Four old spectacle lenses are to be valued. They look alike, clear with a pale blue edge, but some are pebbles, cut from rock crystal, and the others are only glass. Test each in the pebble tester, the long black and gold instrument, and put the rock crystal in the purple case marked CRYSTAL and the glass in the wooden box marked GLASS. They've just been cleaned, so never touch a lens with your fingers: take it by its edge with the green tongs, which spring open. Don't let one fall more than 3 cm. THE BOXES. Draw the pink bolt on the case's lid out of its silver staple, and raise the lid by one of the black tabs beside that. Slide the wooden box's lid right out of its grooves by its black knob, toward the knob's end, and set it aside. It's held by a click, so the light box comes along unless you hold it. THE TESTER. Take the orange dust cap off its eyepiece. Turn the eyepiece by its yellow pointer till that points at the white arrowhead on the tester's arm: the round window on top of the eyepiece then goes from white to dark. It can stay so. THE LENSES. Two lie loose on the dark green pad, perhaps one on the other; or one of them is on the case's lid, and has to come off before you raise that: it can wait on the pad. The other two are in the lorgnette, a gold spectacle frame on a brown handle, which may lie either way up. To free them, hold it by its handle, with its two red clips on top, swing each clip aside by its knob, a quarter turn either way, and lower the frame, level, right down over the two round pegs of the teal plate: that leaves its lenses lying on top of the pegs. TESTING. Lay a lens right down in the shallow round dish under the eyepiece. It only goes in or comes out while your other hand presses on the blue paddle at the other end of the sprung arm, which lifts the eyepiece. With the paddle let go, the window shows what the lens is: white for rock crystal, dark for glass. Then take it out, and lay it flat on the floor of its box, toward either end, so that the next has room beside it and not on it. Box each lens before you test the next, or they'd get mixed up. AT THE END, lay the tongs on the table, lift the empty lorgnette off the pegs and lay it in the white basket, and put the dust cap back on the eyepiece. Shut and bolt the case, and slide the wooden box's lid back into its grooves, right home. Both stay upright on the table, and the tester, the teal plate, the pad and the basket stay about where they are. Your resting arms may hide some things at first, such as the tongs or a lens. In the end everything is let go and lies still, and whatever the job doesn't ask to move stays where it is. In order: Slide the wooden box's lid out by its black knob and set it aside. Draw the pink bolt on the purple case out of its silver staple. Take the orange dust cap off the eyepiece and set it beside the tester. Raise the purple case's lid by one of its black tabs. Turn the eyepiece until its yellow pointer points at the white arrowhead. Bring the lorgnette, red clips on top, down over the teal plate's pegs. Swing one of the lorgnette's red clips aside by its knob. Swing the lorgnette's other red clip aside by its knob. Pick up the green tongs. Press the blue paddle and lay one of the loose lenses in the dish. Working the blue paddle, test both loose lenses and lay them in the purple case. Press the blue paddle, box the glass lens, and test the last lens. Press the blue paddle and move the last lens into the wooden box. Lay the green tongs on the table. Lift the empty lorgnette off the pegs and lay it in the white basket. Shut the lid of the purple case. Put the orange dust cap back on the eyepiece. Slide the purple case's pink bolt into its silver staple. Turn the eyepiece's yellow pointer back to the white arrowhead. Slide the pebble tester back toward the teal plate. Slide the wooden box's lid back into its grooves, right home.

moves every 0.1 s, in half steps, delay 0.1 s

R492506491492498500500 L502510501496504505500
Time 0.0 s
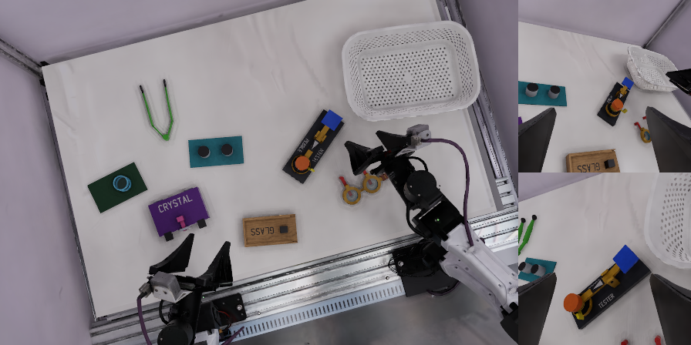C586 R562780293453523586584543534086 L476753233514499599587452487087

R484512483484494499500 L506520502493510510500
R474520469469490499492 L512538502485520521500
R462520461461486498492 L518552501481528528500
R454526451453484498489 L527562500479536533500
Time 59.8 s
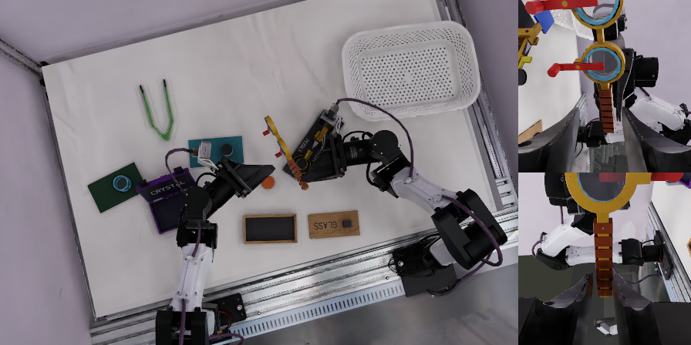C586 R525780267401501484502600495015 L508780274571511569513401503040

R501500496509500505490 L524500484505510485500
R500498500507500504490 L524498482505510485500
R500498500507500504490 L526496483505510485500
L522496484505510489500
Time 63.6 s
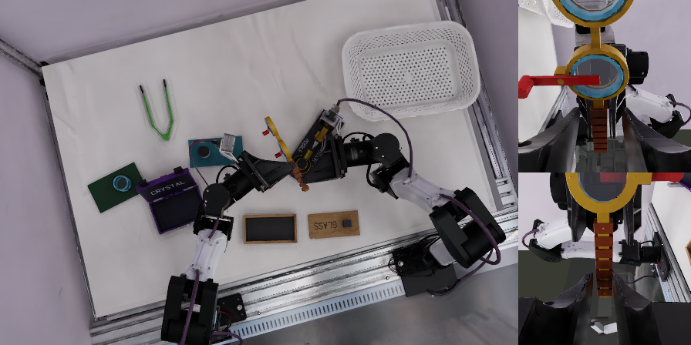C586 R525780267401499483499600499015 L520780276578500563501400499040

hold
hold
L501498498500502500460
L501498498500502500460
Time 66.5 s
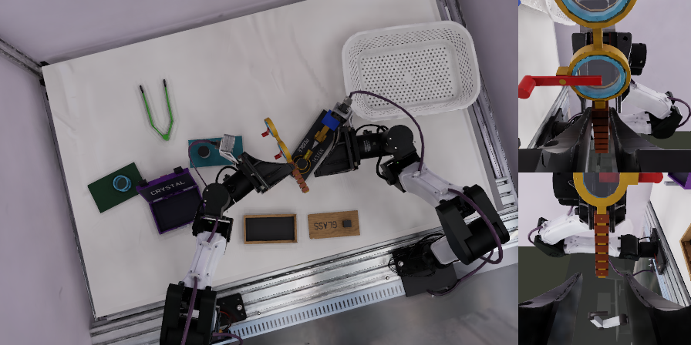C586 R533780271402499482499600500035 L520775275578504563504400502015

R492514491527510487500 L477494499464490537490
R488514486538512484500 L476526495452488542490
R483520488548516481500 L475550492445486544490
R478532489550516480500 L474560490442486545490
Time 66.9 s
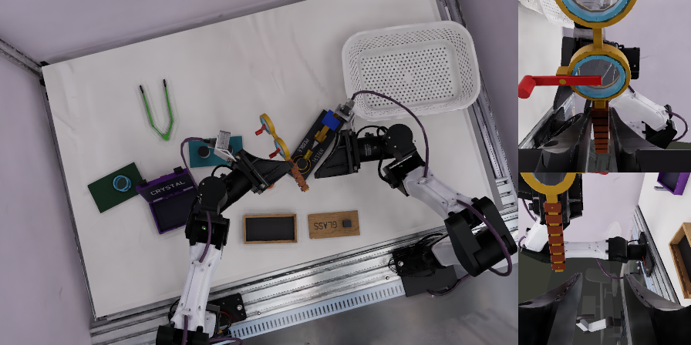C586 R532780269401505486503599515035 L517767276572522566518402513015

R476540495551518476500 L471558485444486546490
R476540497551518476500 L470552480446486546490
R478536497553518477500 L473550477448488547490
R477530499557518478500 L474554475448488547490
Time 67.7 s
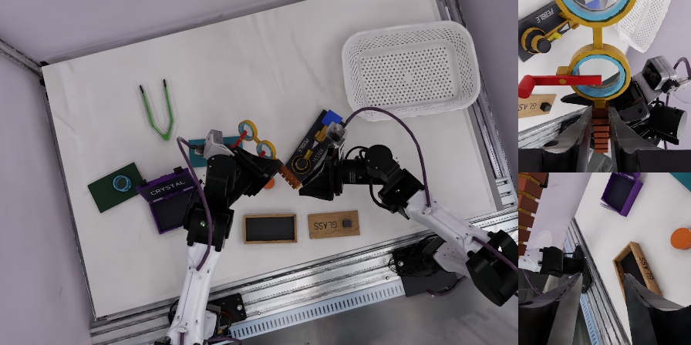C586 R525787263403525503523580555035 L511770275547566559544425549015

R482526505559518478500 L466568473446486546490
R484524505559518478500 L465566472446484546490
R486524506558518480500 L463570470446482546490
R489524507558518480500 L464572466446482546490
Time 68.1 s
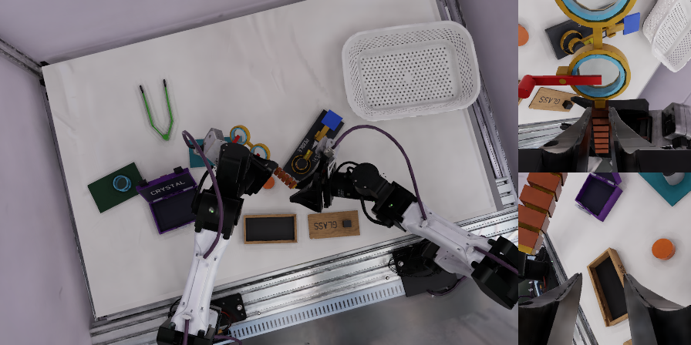C586 R520790261406531514531561573035 L508773274530583548552444564015

R489524509560520481500 L461578465446480546490
R490518512560520481500 L461578465446480546490
R488512513562520483500 L461588465448480547490
R488506517563520486500 L461592465450480547490
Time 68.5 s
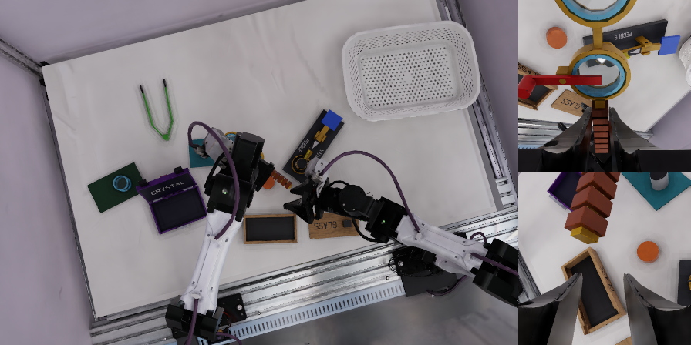C586 R517795257411536527539535585035 L504781273509595531554469578015

R493504523547518489500 L467576465459484538490
R496506526538516491500 L470568468466488529490
R498504527531516493500 L473558471474490523490
R497502522526514496500 L477558474477492522490
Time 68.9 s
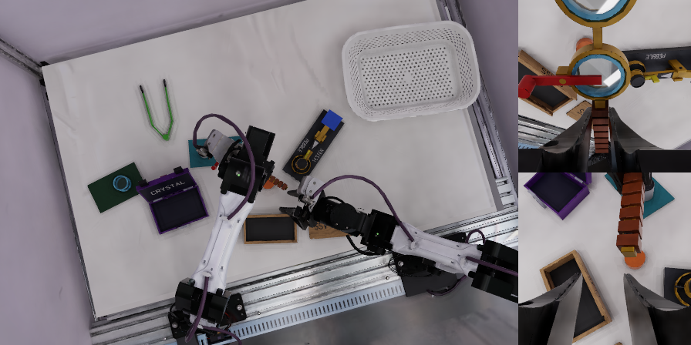C586 R516796258414535538545516588035 L502788271496598521552484584015

R496500513524510497500 L478564475475494522490
R496500511520508498500 L482568471473496521490
R496500511518508497500 L482570469473496519490
R497500510515508498500 L482564469476498518490
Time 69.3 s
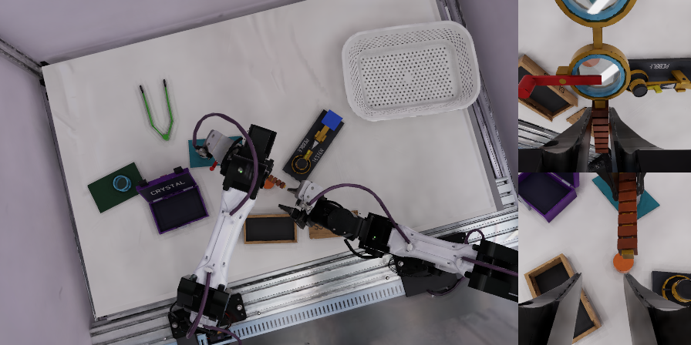C586 R516796258415533542547508588035 L501791272492598519550488586015

R497502510513506498500 L484560470478498516490
R498500508513506500500 L485558474479498514490
R497500510513506500500 L485558474479498514490
R498500508510504501500 L487552475479500514490
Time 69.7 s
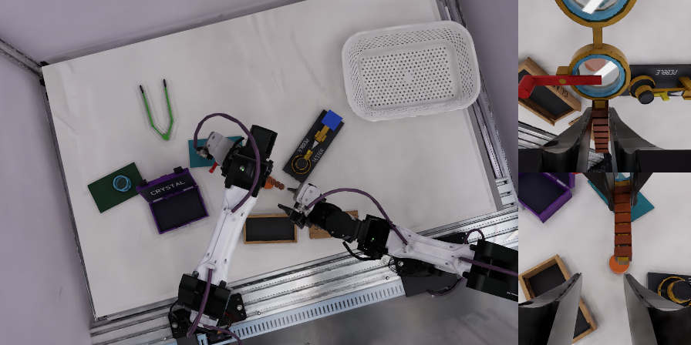C586 R516796258416533544548504588035 L501794271490598517550490586015

R498500508508504500500 L487548475479500513490
R500502508506504500500 L487544473481500513490
R500500508504504499500 L485542473481500513490
R499502504 L486542471479500513490
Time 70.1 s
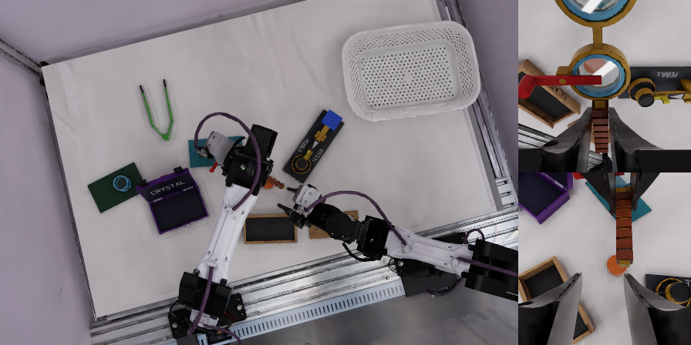C586 R515796259417531546549501587035 L501796271490598516549491586015

L486538471479500513490
L487534475482500511490
L491526476484500510490
L493512481490500505490
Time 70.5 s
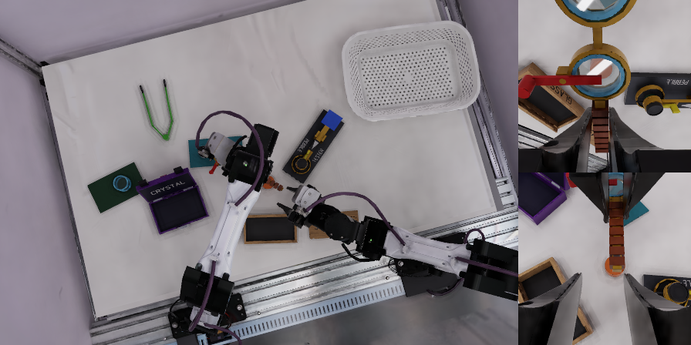C586 R515796259417531547550500587035 L500800270487598511550497587015

L495500490
L497496495
L498496499
L498496501
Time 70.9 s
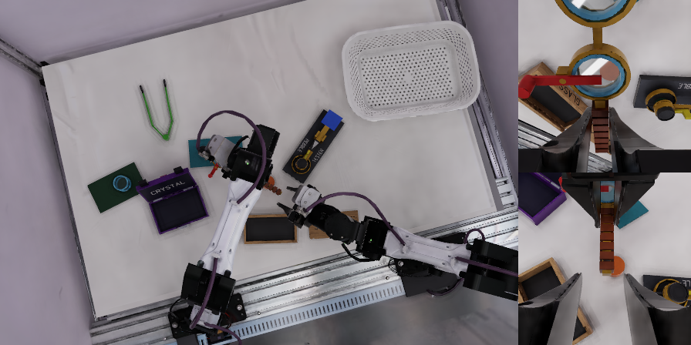C586 R515796259417531547550500587035 L499801268485599508550501587015

L499496502
L499496502
L499496502
L499496502
L501496502
L501496502
L501496502
L501496502
hold
L501496502
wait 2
R491502510
R482502518499500502500
R470502524
R460490528500500508500
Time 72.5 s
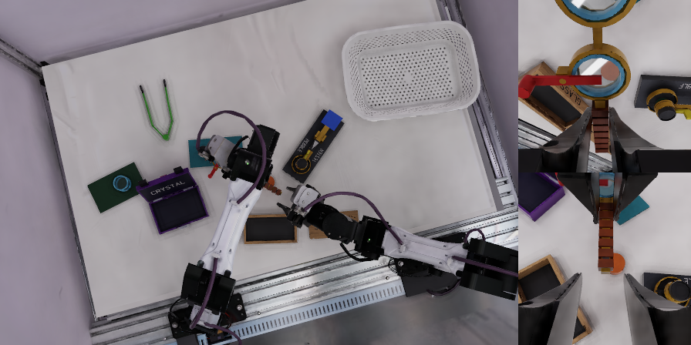C586 R515800259419535546549499587035 L499801268485599507550501587015

R465474527500500513500
R467468525502500515500
R470470524502500513500
R470472524502500513500
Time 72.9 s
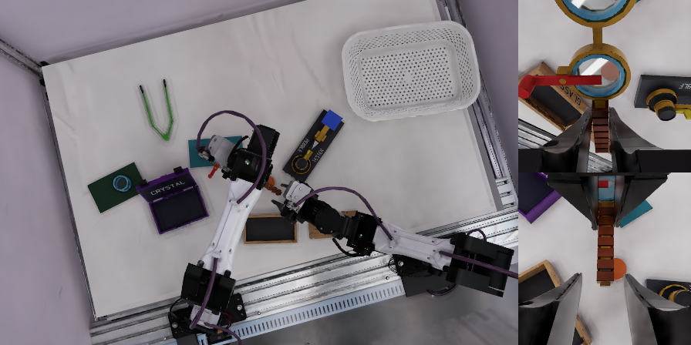C586 R512801261418534546549500587035 L499801268485599507550501587015

R472474523501500511500
R474474523501500511500
R474472523501500511500
R472474523501502511500
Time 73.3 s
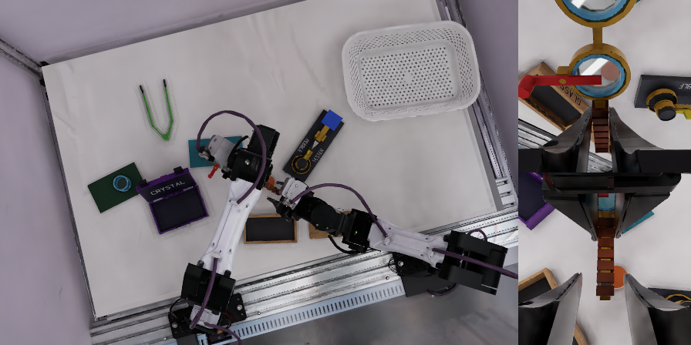C586 R508801263417533546549501587035 L499801268485599507550501587015

R477476520501502509500
R482476518501502509500
R487474517503502509500
R489474515503502509500
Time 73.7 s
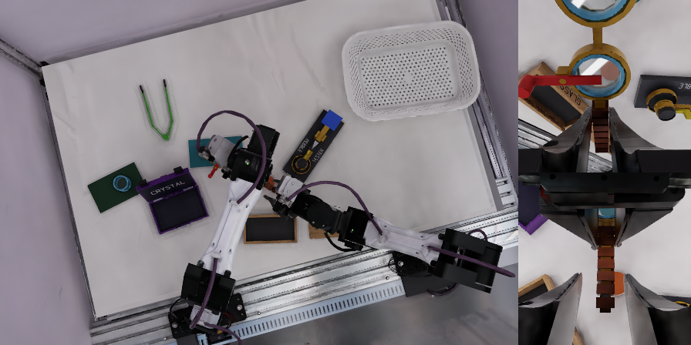C586 R507801264418533546549501587035 L499801268485599508550501587015

R489474515501502509500
R489476515501502509500
R491478514501500509500
R493486508500500506500
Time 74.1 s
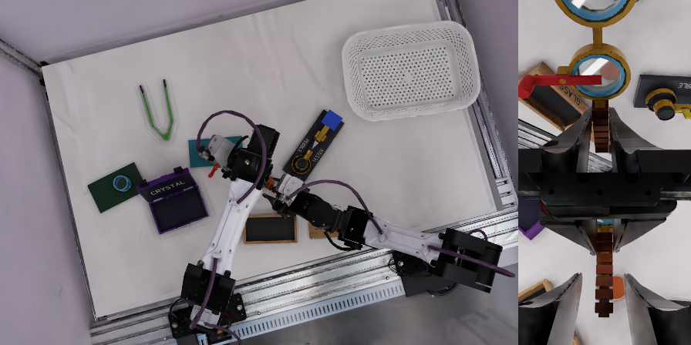C586 R506799265417530547550502587035 L499801268485599508550501587015

R498494501
hold
hold
hold
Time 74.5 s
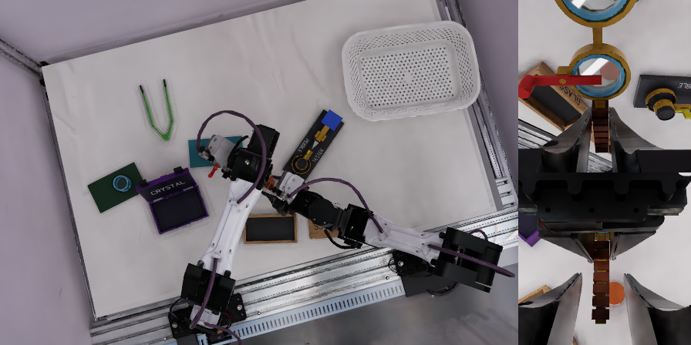C586 R506798266416529547549503587035 L499801268485599508550501587015

R499500498500500500464
R501500498500500500464
R501500498500500500477
R500500500501500498486
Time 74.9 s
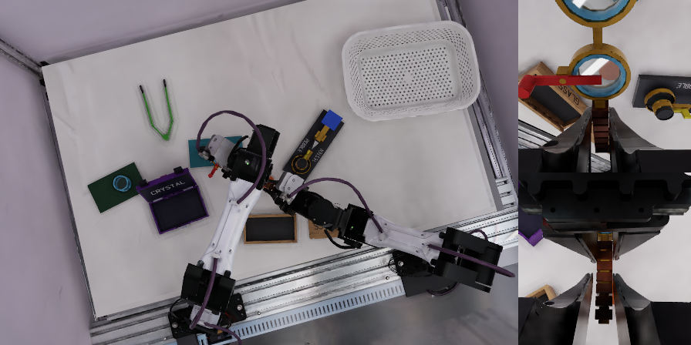C586 R506798266416529546549503587015 L499801268485599508549500587015

R500500500501500498486
R500500500501500498486
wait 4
L501500498500500500522
L501500498500500500522
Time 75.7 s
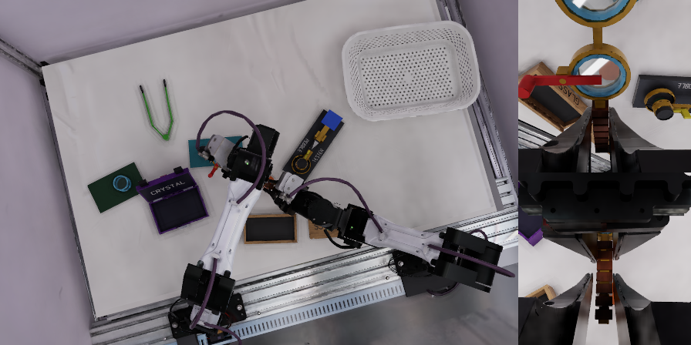C586 R505798266416529546549503587015 L499801268485599508549500587015

L501500498500500500521
hold
L498506499
L498506499
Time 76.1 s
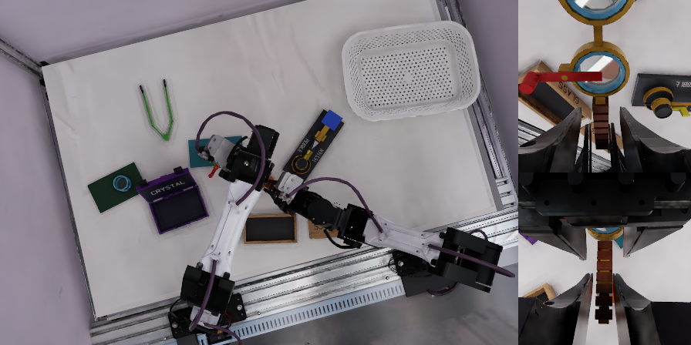C586 R506798266416530546549503587015 L499800268485598509549499587036

L498508499
L501484498
L501462498
L494450494498506501500
L484452485498510501500
L470482462493522504510
L461498448493534502510
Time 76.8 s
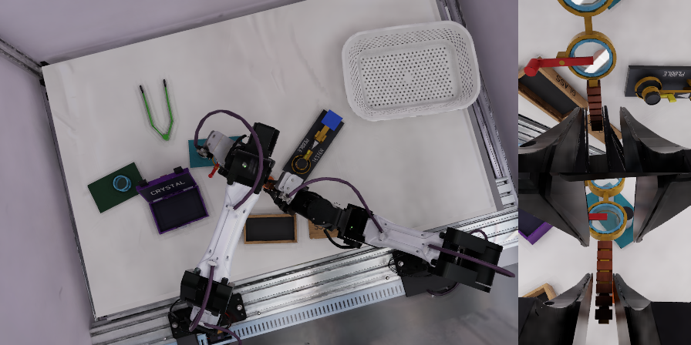C586 R506798266416530546549503587015 L499792269486598512553497585039

R512502502500494500490 L447506446498542501516
R522504503499488496490 L439512454500548500510
R536510511497476491490 L439518475504554501517
R551516518496466484490 L442524491508558502511
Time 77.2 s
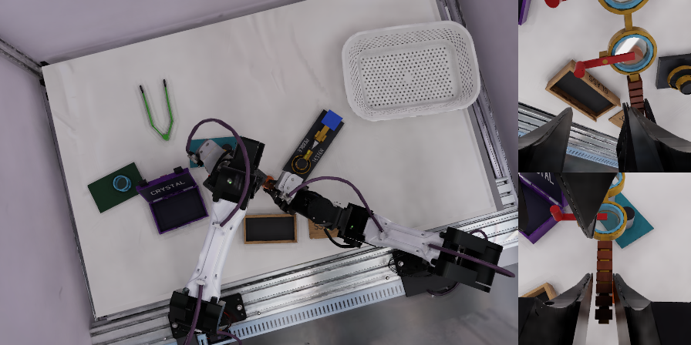C586 R506799266415531543546503589015 L491791260489598514568498573057

R543524530496456484490 L445530510510560503517
R530530530496448484490 L445530521509560505511
R500536534497442489490 L448526539511560505519
R471536539496438493490 L451524550512558508513
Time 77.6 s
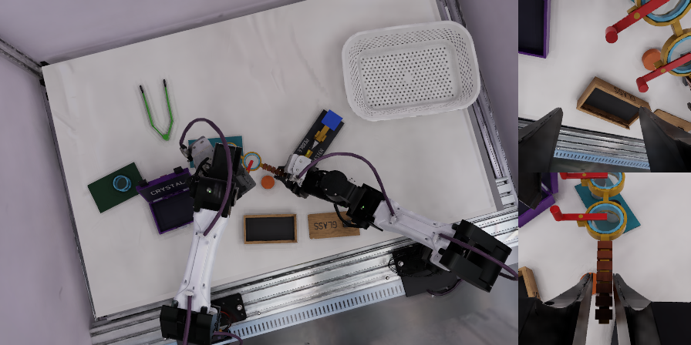C586 R512800275412535532535502594015 L483793260492598519583496556076

R468528524497448495490 L467522540508546507509
R463524520498452499490 L473524546508544509500
R464518514498456501490 L477528547506540508500
R460514521499460504490 L478530552504538507500
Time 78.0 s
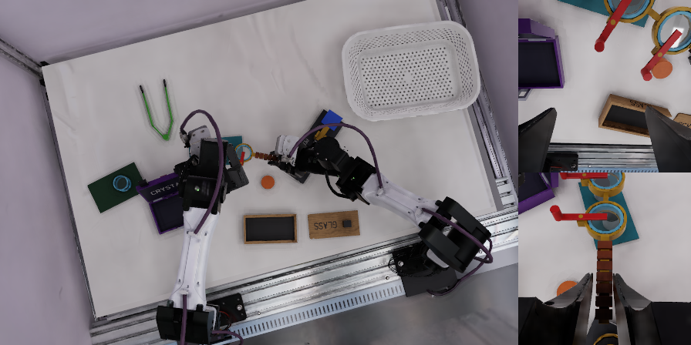C586 R504803283407535511513502599015 L477794266494596528594496534086

R468516524497466503490 L479530554504532507500
R479518514497472503490 L486522554505528506500
R481514507496476501490 L491516551507524504500
R486512504496478501490 L492512546507518504500
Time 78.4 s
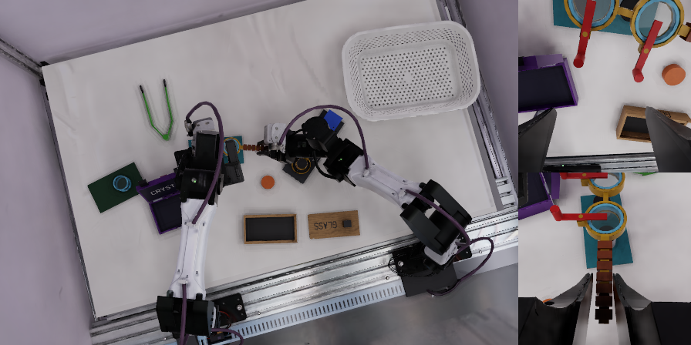C586 R498804288405533502503501600015 L475796270495596529598499522086

R490512505496482501490 L492514539505514504500
R499514502494486498490 L492516533504510501500
R501516502494488498490 L493516531502508501500
R501516502494488498490 L493516531502508501500
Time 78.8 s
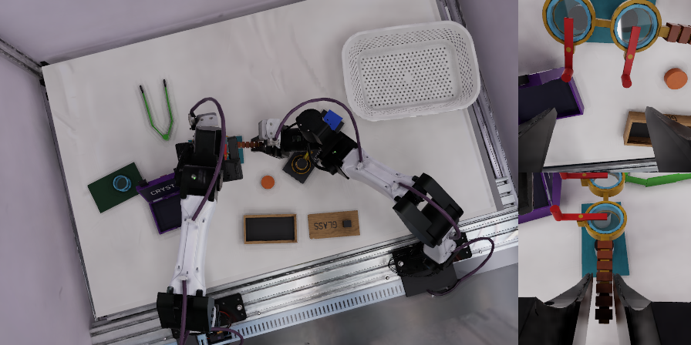C586 R495804290405531497497500600015 L474796273495595531599500514086

R496514505494488498490 L494516534502508501500
R498516506494488498490 L494516534502508501500
R503516503495490496490 L495516530502506501500
R509516499493490496490 L496516526
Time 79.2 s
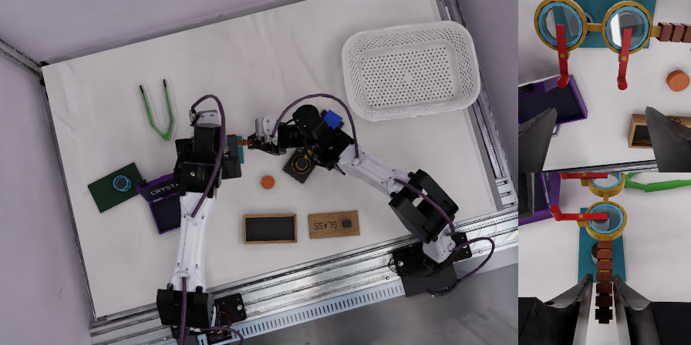C586 R493804292404529494494499600015 L473796275495595532599501511086

R512516495493492496490 L497516522
R512514495493494496490 L498516520
R512516495493494496490 L498516520
R512516495493494496490 L497514518
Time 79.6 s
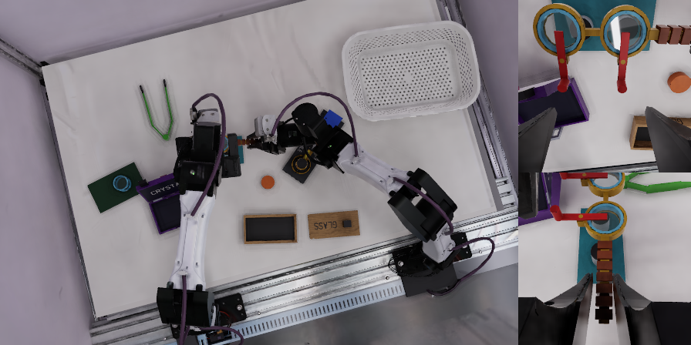C586 R493804292405529493492500600015 L473797276496595532600501510086

R511514497495494496490 L498508512
R507512496 L500500506
R503504497 L501496502
R499498496
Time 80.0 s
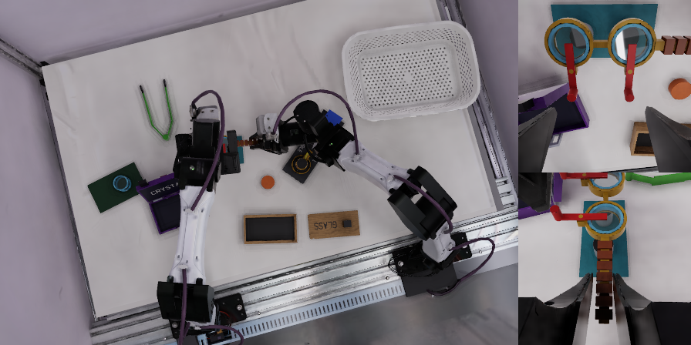C586 R494806291405531490490503600015 L473798278496594532599501510086

R499496498
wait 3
L501516498
L500532500499500498500
L500546500
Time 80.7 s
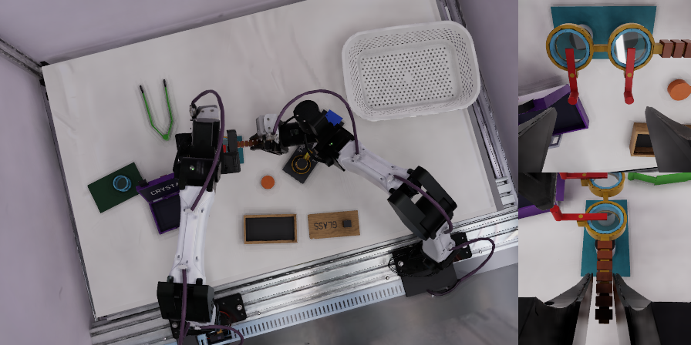C586 R494806291405531489490503599015 L473798279496594534600500510086

L499558496
L498550493494500498500
L497536495
L498526493
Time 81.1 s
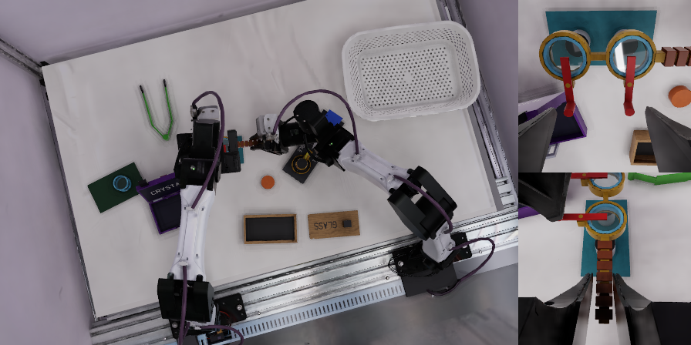C586 R494806291405531489490503599015 L473802279497594534600499510086

L499524491494500500500
L498526487492500500482
L498526485492500500482
L498524487492500500474
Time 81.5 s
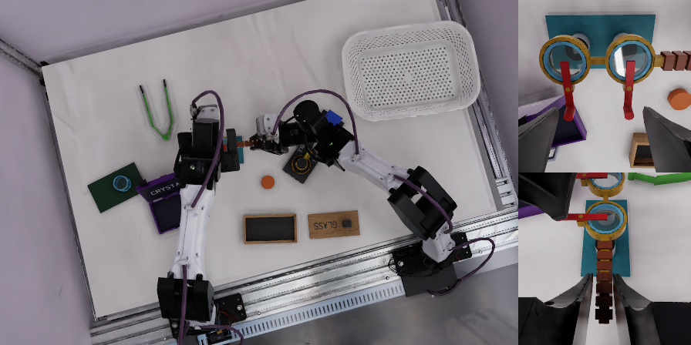C586 R494806291405531489490503599015 L473803280498594535600499510075

L499518491494500500486
L500512494496500501478
R498496501 L500510494494500500487
R497496503 L499506498496500501480
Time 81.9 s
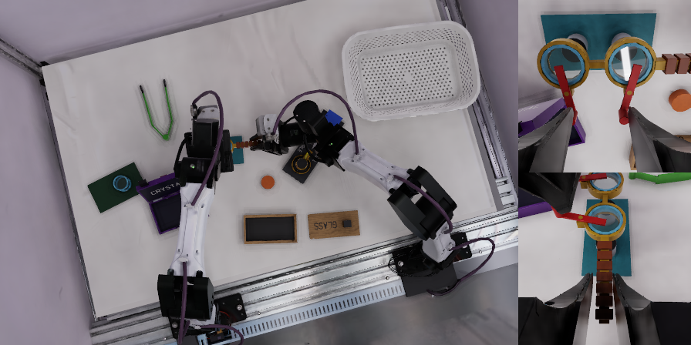C586 R494806291406531489489503599015 L474805280499594534600497509045

R499496504 L496504501495498503488
R500496506 L493500504497498503483
R500496506 L492496506496498505490
R500496506 L491492510496498505487
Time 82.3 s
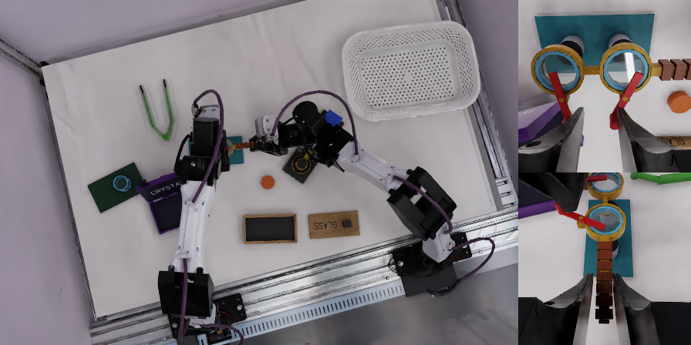C586 R494807290406531489489503599015 L474807281500594533600497509025

R500496506 L488488511498498506493
R500496506 L489486509498498506491
R501496504 L489484507501498504495
R501498504 L492482506
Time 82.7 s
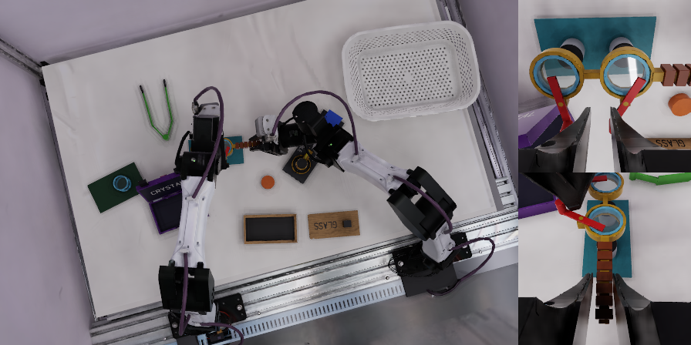C586 R494806291405531489490502599015 L474808282500595531600497509015

R501500502 L490480505
R501500502 L491480503
L493480504
L493482504
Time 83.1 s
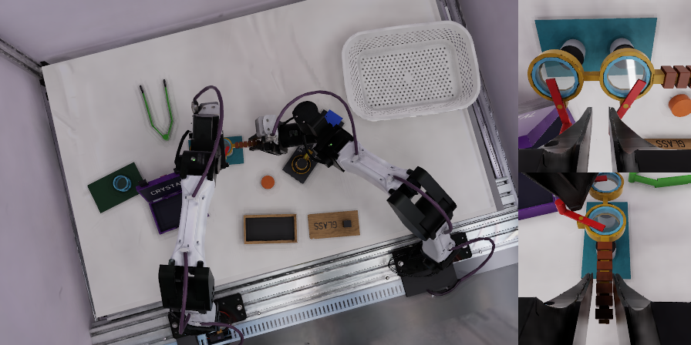C586 R494806291405530489489502599015 L474807282500595531600497509015

R504504501 L495486503
R502504499 L497492503
R501504496 L499496502
R499504496 L499498504502500501520
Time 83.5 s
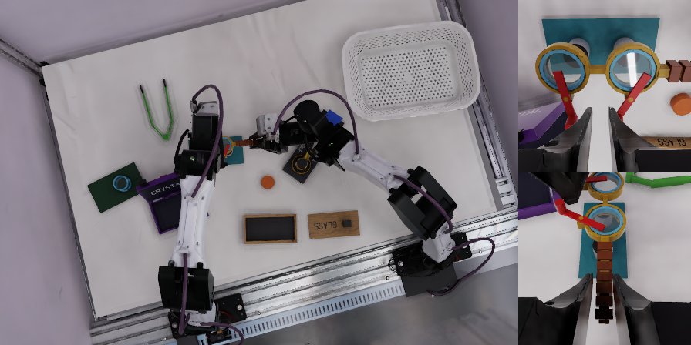C586 R494806292405530490490501600015 L473806282498595531600499510015

R499504496 L501498504502500501520
R499504496 L503496505502500499515
R499504496 L505498504
R499504496 L505498504
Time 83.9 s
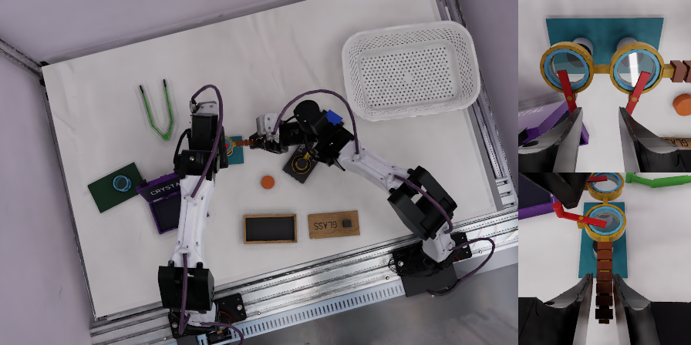C586 R494806292405530490490501600015 L472806282497595531599500510034

R499504496 L505498504
R499502496 L505498504
R499502496 L505498504502500499510
L503498503502500499510
L503498503502500499507
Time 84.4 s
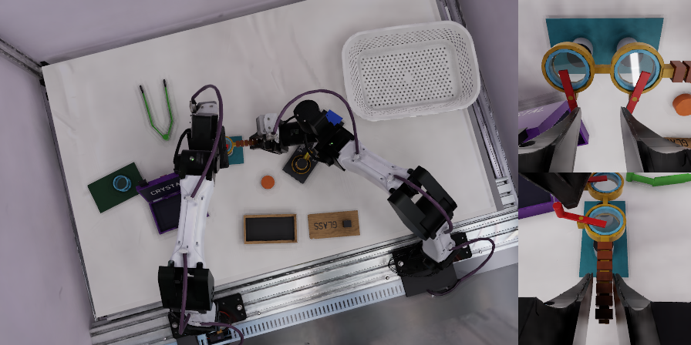C586 R494806292405530490490502599015 L472806282497595531599500510043

L501498502
hold
hold
L502484501500500500505
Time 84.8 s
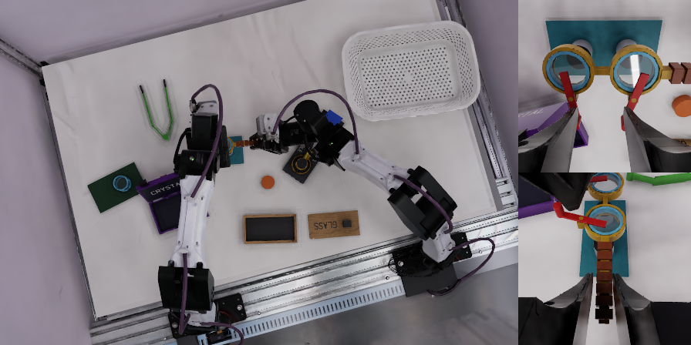C586 R494806292405531490490502599015 L472806282497595532599500510043

L501468498500500500505
L501458498500500500506
L499458496
L500474487
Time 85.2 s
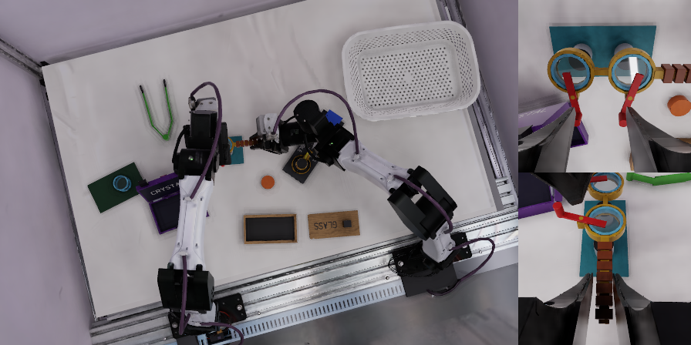C586 R494806292405531490490502599015 L472801284497594534599499510049

L499488483494500500500
L499498483492500500500
L498498485494500500500
L499498489
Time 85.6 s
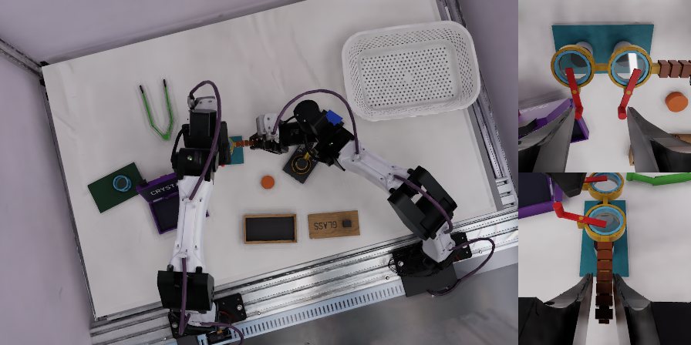C586 R494806292405531490490502599015 L472799284497594533599499510050

L499498491
L498498493
L499498496
hold
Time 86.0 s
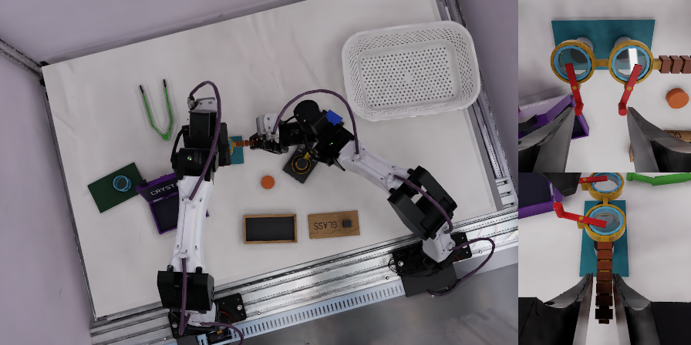C586 R494806292405531490490502599015 L472799283497595532600499510050

hold
hold
hold
L502494499499492498500
L505488497495486496500
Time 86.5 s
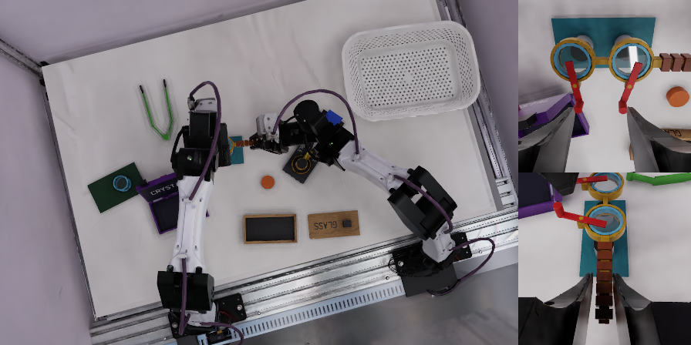C586 R494806292405531490490502599015 L472799282497595531599499510050

L510482495492474493490
L516484490486464491490
L520502483478458489485
L522516475474454490492
